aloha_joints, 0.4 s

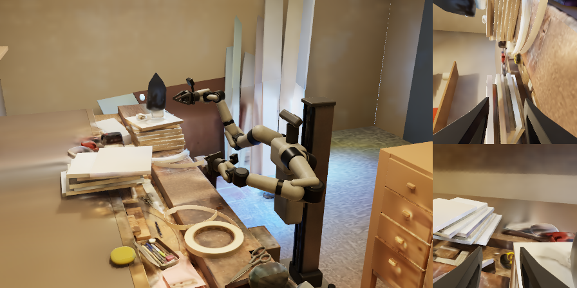R joints -24 49 61 -105 33 64 -63, 493 -506 352, 95 31 1, 31 -95 0, 36. L joints -31 75 -15 -131 1 -34 -21, 466 48 195, 31 -94 -17, -13 14 -98, 35. Torso joints 400. Base. Camera 901 1731 913, -26 -90 -34, -96 27 0
[-0.537, 1.308, -0.264, -2.291, 0.009, -0.601, -0.375, 0.39, -0.426, 0.862, 1.062, -1.832, 0.579, 1.123, -1.092, 0.39, 0.400, 0.000, 0.000, 0.000]

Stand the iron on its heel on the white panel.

[-0.537, 1.308, -0.265, -2.291, 0.008, -0.600, -0.375, 0.40, -0.426, 0.862, 1.062, -1.833, 0.578, 1.123, -1.091, 0.40, 0.400, 0.001, -0.020, 0.000]
